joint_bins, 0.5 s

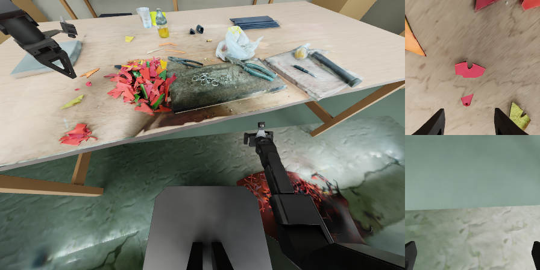R joints 1 9 0 -82 0 0 25, 562 -283 -289, 83 -10 -54, -1 -99 17, 99. L joints 107 -60 -116 63 99 -35 -82, 594 475 57, 1 -1 -100, -58 -81 0, 41. Torso joints 200. Base. Camera 219 23 280, 50 0 -86, 0 -100 0

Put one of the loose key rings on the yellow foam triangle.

128 128 128 128 128 128 128 254 138 138 131 152 133 139 120 106 128 128 128 128
